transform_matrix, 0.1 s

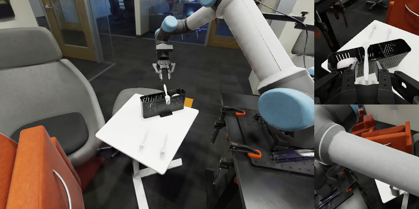R 506 -325 172, -23 76 -61, 96 29 0, 33. Camera 411 476 593, 13 -78 -61, -98 -18 2
matrix: -0.176 0.957 -0.230 0.506 0.585 0.290 0.758 -0.325 0.792 -0.001 -0.611 0.172; gripper: 0.033

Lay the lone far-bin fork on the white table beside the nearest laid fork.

matrix: -0.135 0.957 -0.258 0.512 0.458 0.291 0.840 -0.350 0.879 -0.005 -0.477 0.151
